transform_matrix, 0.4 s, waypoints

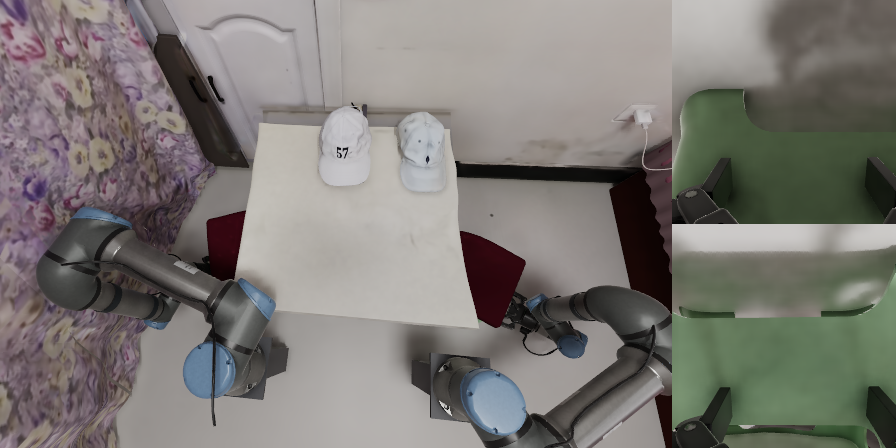R 299 -570 99, 44 85 -28, -89 46 0, 88. L 321 570 88, 14 -45 -88, 95 30 0, 88. Camera 81 -3 1485, 34 7 -94, 9 -100 -4
right matrix: -0.128 -0.888 0.441 0.299 -0.244 0.459 0.854 -0.570 -0.961 0.002 -0.275 0.099; gripper: 0.088
left matrix: -0.267 0.953 0.142 0.321 0.841 0.302 -0.449 0.570 -0.471 0.000 -0.882 0.088; gripper: 0.088

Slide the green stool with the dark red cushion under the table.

right matrix: -0.120 -0.901 0.417 0.360 -0.246 0.434 0.866 -0.534 -0.962 0.002 -0.274 0.101
left matrix: -0.271 0.951 0.148 0.358 0.827 0.308 -0.470 0.539 -0.493 -0.005 -0.870 0.087
